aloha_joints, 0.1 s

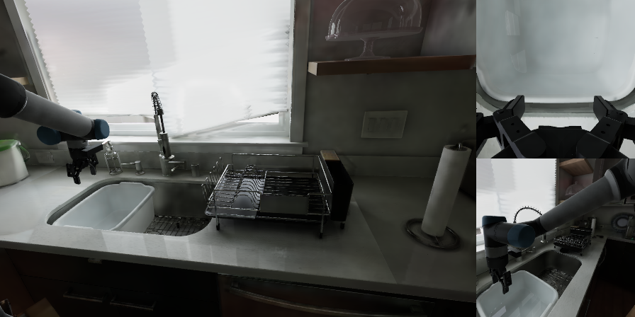R joints -143 -59 88 -120 -84 101, 438 526 341, -5 9 -99, -90 -43 0, 85. Camera 92 -604 792, 73 56 -38, 59 -81 -5
[-2.500, -1.026, 1.533, -2.094, -1.469, 1.766, 1.00]

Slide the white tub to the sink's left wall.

[-2.511, -1.071, 1.525, -2.046, -1.469, 1.756, 1.00]
